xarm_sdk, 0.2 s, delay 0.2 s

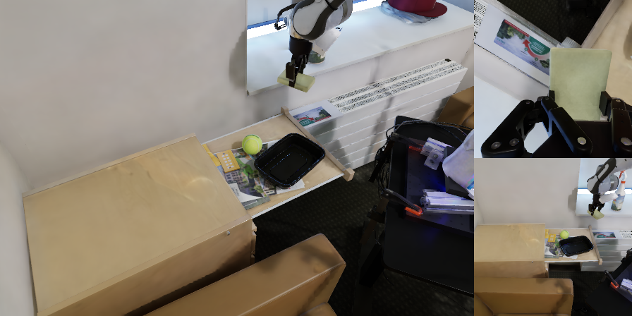R 544 -218 112, -1 -2 -100, 20 98 -2, 59. Camera 376 780 762, 25 -64 -72, -93 -36 0
arm.set_servo_cartesian([543.8, -218.0, 112.1, -178.6, -0.3, 168.7])
arm.set_gripper_position(555)

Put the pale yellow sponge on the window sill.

arm.set_servo_cartesian([615.2, -344.5, 96.8, -179.9, -0.1, 141.7])
arm.set_gripper_position(173)
